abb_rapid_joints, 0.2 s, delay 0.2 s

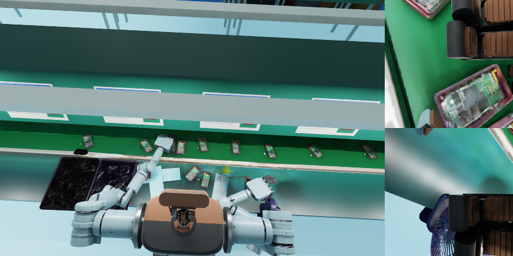R joints 104 -92 26 94 -83 -130 -113, 276 -418 130, -2 -3 -100, -3 100 -3, 145, tips -79 -43 124, -126 -204 92, -101 -217 86, -14 -82 62, 5 -92 52. L joints -114 -92 -71 50 -42 5 -133, 589 146 6, -11 12 -99, 99 12 -9, 111, tips -74 58 117, -105 186 106, -76 191 106, -12 83 61, 8 92 53. Camera -143 -18 1338, 57 0 -82, 4 -100 3
T_ROB_R: MoveAbsJ [103.7,-92.0,26.1,94.4,-83.1,-130.1,-112.7], vmax, fine, tool0;
T_ROB_R: g_MoveTo 144.7;
T_ROB_R: Set_thumb [-78.6,-42.7,123.6];
T_ROB_R: Set_index [-125.5,-204.1,91.6];
T_ROB_R: Set_middle [-100.7,-217.2,86.0];
T_ROB_R: Set_ring [-14.2,-81.7,61.7];
T_ROB_R: Set_little [5.5,-91.7,52.5];
T_ROB_L: MoveAbsJ [-114.4,-92.3,-70.9,50.3,-42.2,4.7,-133.1], vmax, fine, tool0;
T_ROB_L: g_MoveTo 110.5;
T_ROB_L: Set_thumb [-74.3,57.8,116.7];
T_ROB_L: Set_index [-104.7,186.2,105.8];
T_ROB_L: Set_middle [-76.4,190.9,106.0];
T_ROB_L: Set_ring [-12.1,82.6,61.4];
T_ROB_L: Set_little [8.3,91.8,53.3];

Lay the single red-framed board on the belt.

T_ROB_R: Set_index [-125.6,-204.2,91.5];
T_ROB_R: Set_little [5.5,-91.8,52.8];
T_ROB_L: MoveAbsJ [-113.4,-92.9,-72.9,52.4,-42.2,3.1,-130.9], vmax, fine, tool0;
T_ROB_L: g_MoveTo 120.0;
T_ROB_L: Set_thumb [-77.5,56.8,117.6];
T_ROB_L: Set_index [-104.6,186.0,105.9];
T_ROB_L: Set_middle [-79.9,198.3,102.2];
T_ROB_L: Set_ring [-12.1,82.4,61.0];
T_ROB_L: Set_little [8.3,91.7,52.9];
